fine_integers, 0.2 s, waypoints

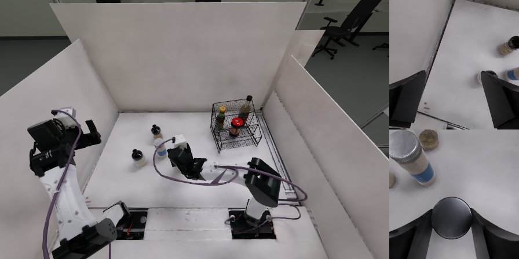R 282 47 140, 82 30 -48, 34 -94 1, 58. L 258 426 338, 86 24 -46, 27 -96 0, 92. Camera -126 -36 850, 63 0 -77, -1 -100 -1
28204,4723,14042,-25293,-4596,-14971,5765,25822,42640,33817,-25424,-3460,-15474,9180

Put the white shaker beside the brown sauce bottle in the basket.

28208,4728,14388,-25303,-4606,-14963,1707,25841,42614,33799,-25440,-3436,-15482,9180
